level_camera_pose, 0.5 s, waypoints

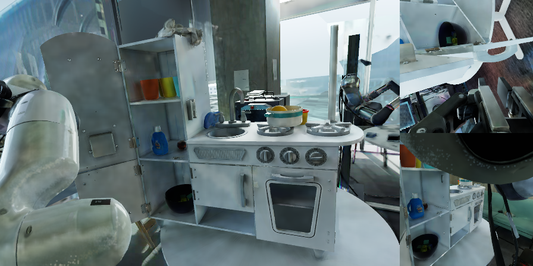R -587 295 811, 75 62 22, -60 79 -14, 20. Camera 220, -2 24 97, 99 10 0
R353574453575562522440579486020

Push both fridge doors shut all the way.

R370577460575562522441579482020
